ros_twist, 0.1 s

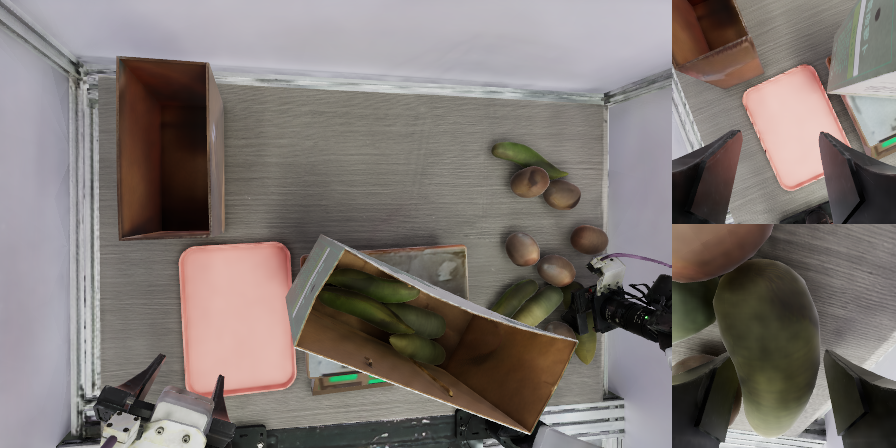R 246 -498 25, 11 5 -99, 27 -96 -2, 67. L 283 290 381, 71 -29 -64, -38 -93 0, 65. Camera 455 204 852, -1 -17 -99, 0 -99 17

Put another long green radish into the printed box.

right_twist: {linear: {x: 0.002, y: -0.005, z: 0.000}, angular: {x: -0.02, y: -0.01, z: 0.00}}
right_gripper: {position: 0.027}
left_twist: {linear: {x: 0.000, y: 0.000, z: 0.000}, angular: {x: 0.00, y: 0.00, z: 0.00}}
left_gripper: {position: 0.065}
